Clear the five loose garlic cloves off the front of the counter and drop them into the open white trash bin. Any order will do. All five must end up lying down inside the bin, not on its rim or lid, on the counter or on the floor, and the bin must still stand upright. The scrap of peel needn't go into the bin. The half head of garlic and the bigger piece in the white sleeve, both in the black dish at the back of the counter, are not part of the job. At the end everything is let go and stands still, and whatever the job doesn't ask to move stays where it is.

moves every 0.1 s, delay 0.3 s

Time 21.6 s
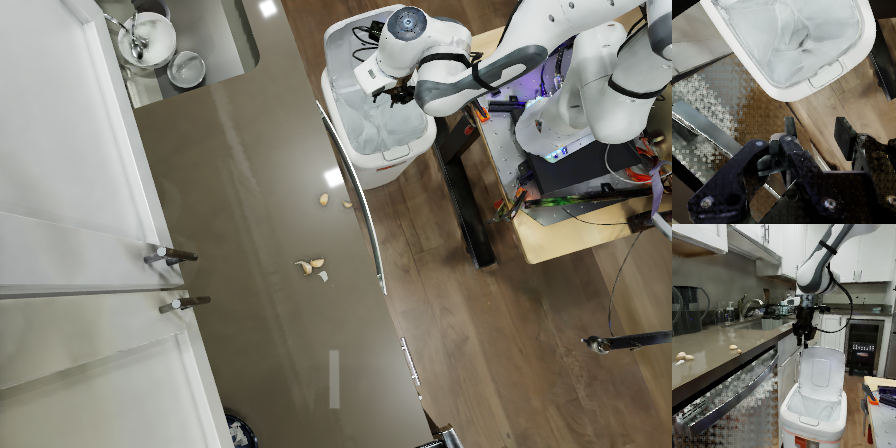C583 R529786363498600498596501473040e628656357

R471473461503502497500
R471481465503502497500
R476491477503503497500
R475496475503503497500
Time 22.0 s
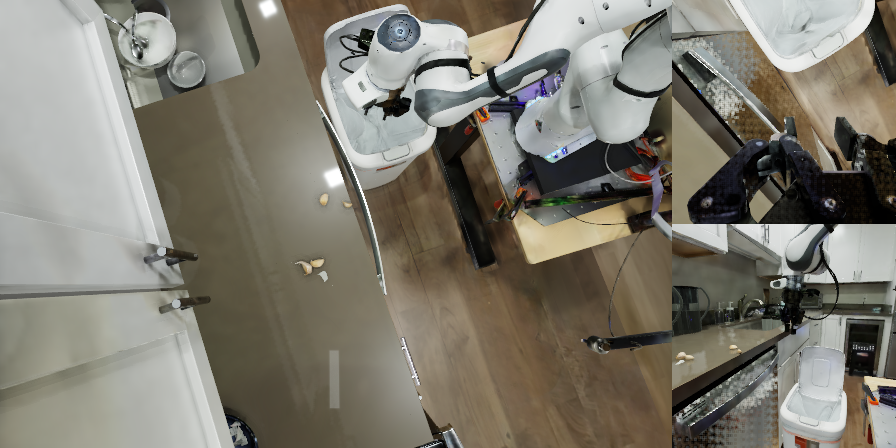C583 R523773350497600497597502475040e632655356

R473499472503503497500
R470499465503503497500
R474501471502503497500
R473503469502503497500
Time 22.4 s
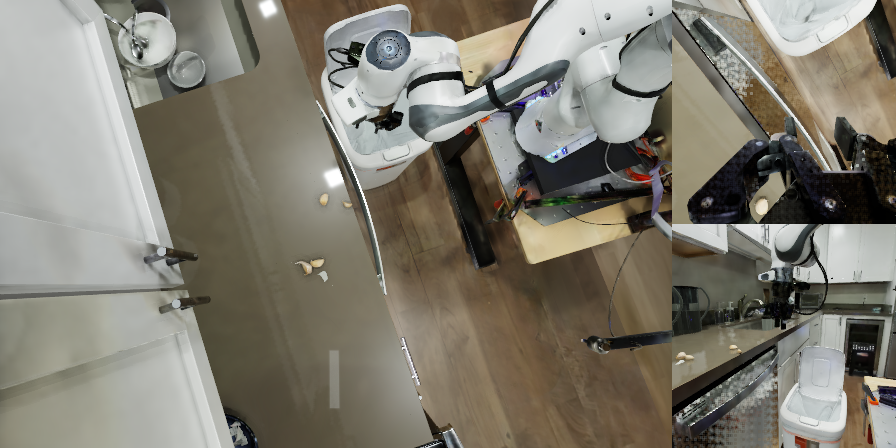C583 R517767339497600498597502475040e628655353

R472505468502503497500
R469506463502503497500
R473506470502503497500
R472507468502503497500
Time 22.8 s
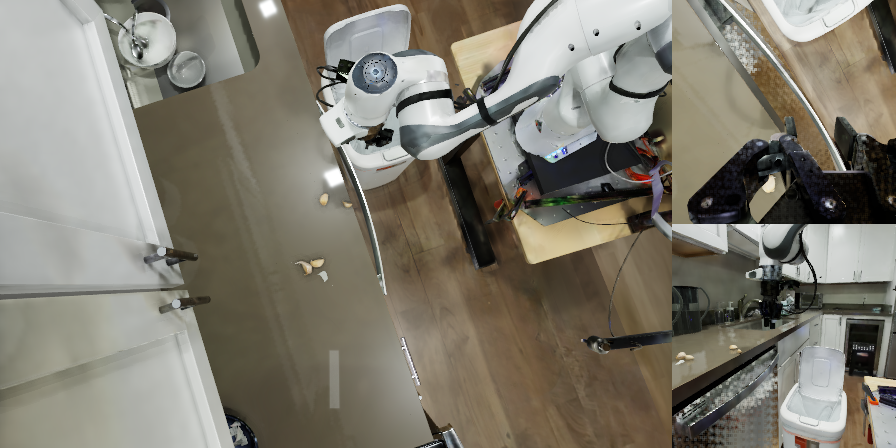C583 R512766330497600499597502476040e623657351

R471507467502503497500
R470507464501503497500
R473507469501503497500
R475508472502503497500
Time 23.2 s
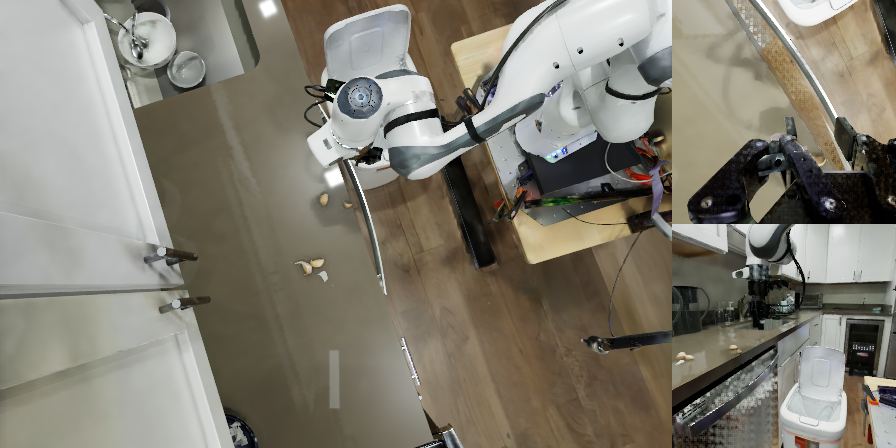C583 R506767320497600499597502477040e617659347

R477508477502504497500
R479507480502504497500
R481506482502503498500
R483506485502503498500
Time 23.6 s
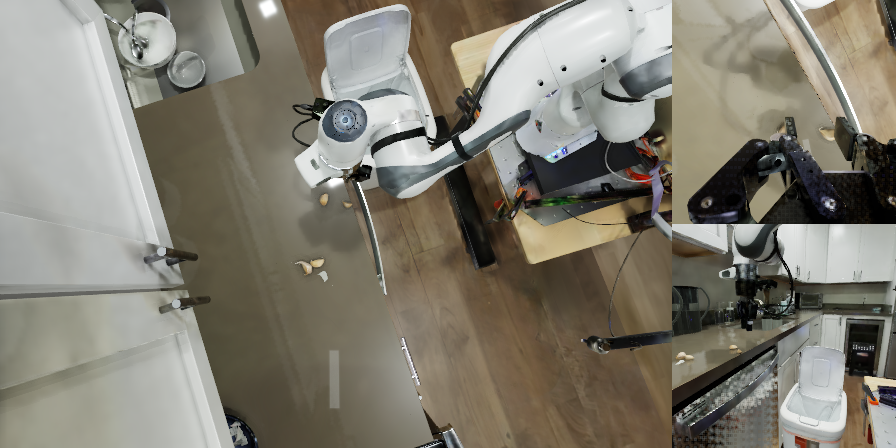C583 R500767310498600498597502477040e610661344

R485506487502503498500
R486506489502503498500
R487506491502504498500
R488507491502504498500
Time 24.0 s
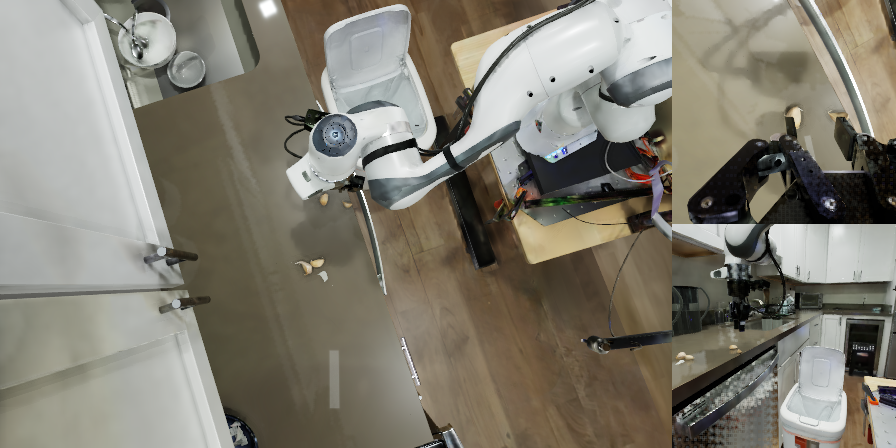C583 R497767306498600498597502477040e607663342

R488507491502503497500
R490507493502503497500
R491506495502503498500
R492506498502503498500
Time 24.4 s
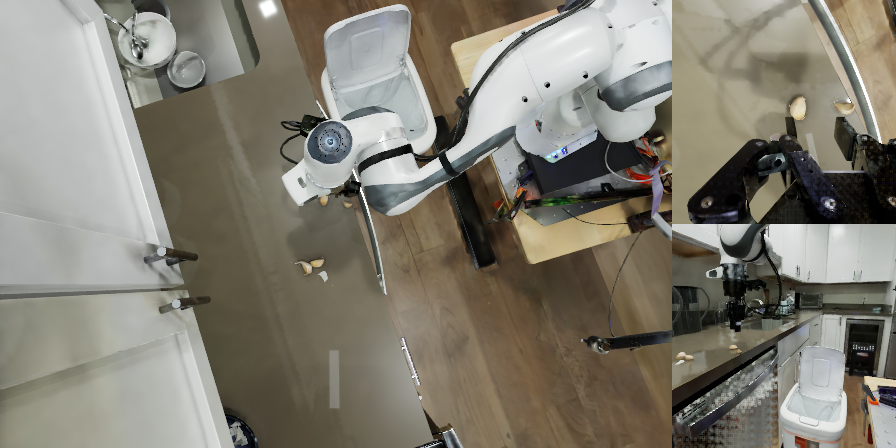C583 R495767303498600498597502477040e605664340

R494506499502504498500
R494506499502504498500
R495506500502503498500
R494506500502502498500
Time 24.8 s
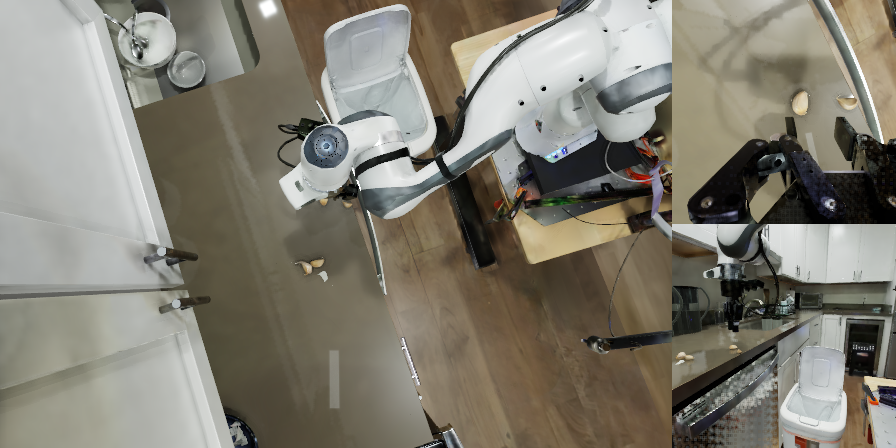C583 R494768302498600498597501477040e603665340

R495505500
R496502501
R498500502
R500498502
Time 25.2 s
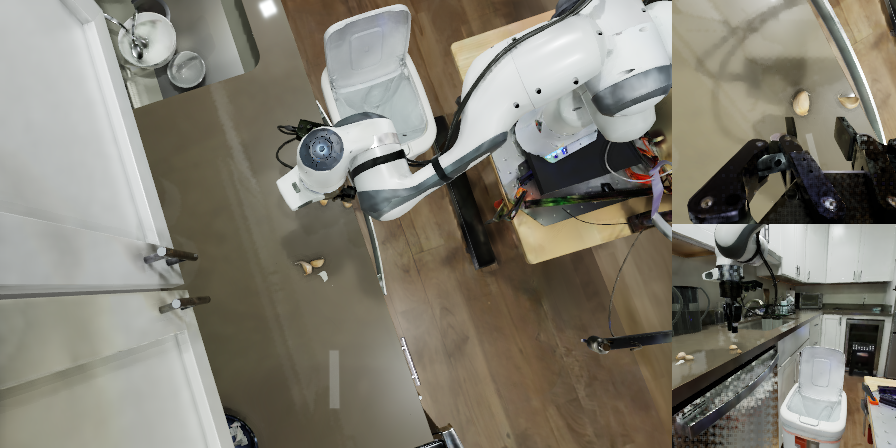C583 R493769301500600499597500475040e602666339

R501498503
R501498503
R502499503
R502499502
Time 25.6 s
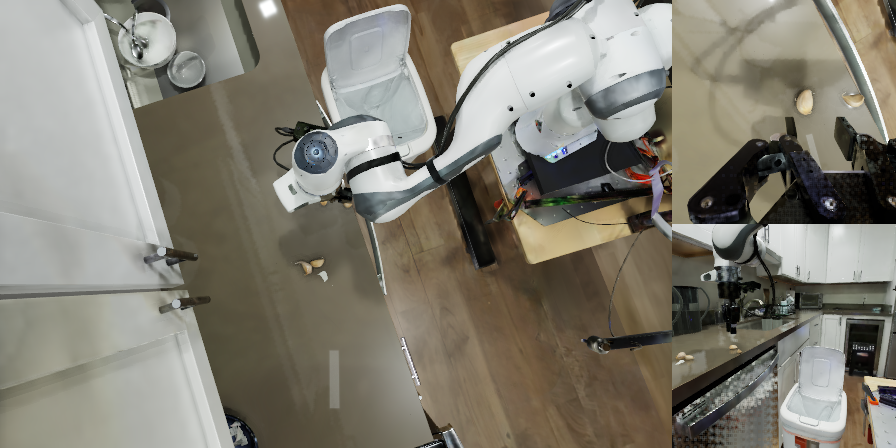C583 R492769301501600499597499474040e600667338

R502499501
R502499501
R502499501
R502499501
